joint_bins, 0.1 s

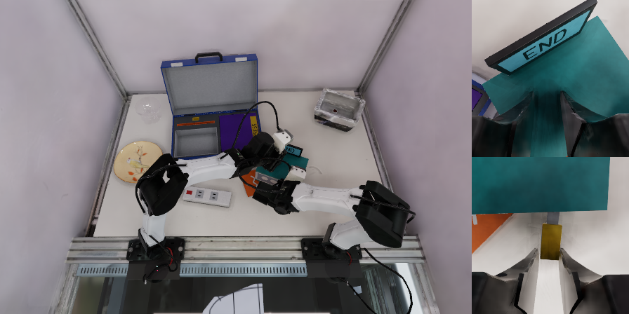R joints 61 80 40 -45 39 84, 172 -157 39, 58 -25 -77, -41 -91 -1, 20. L joints -56 112 77 1 -1 0, 306 -130 107, 49 -67 -56, -81 -58 0, 27. Camera -179 -3 962, 50 3 -86, 0 -100 -3

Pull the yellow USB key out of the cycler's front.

131 129 129 126 128 132 0 128 128 128 128 128 128 81
